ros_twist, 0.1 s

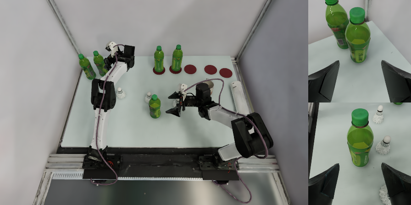R 277 -51 149, 16 97 -20, 99 -17 0, 86. L 585 318 154, 45 86 -22, 89 -46 2, 85. Camera -178 4 939, 51 3 -86, 1 -100 -2

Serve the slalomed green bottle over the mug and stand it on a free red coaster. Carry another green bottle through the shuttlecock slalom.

right_twist: {linear: {x: 0.000, y: 0.000, z: 0.000}, angular: {x: 0.00, y: 0.00, z: 0.00}}
right_gripper: {position: 0.086}
left_twist: {linear: {x: 0.002, y: -0.001, z: -0.006}, angular: {x: 0.00, y: 0.00, z: 0.00}}
left_gripper: {position: 0.085}
